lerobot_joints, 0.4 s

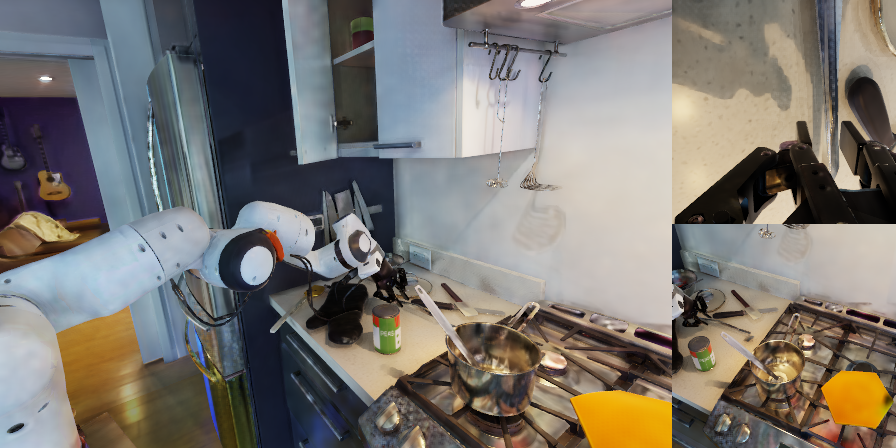R joints -1 74 -2 -42 -31 136 129, 881 -86 42, 35 -38 -85, 84 -27 47, 28. Camera -2 -562 555, 75 62 -24, 62 -78 -7
{"j1.pos": -0.5, "j2.pos": 74.4, "j3.pos": -1.6, "j4.pos": -42.2, "j5.pos": -30.9, "j6.pos": 135.8, "j7.pos": 129.2, "grip.pos": 31}

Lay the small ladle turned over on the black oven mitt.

{"j1.pos": 4.2, "j2.pos": 59.0, "j3.pos": -4.8, "j4.pos": -56.8, "j5.pos": -33.7, "j6.pos": 127.5, "j7.pos": 130.4, "grip.pos": 39}
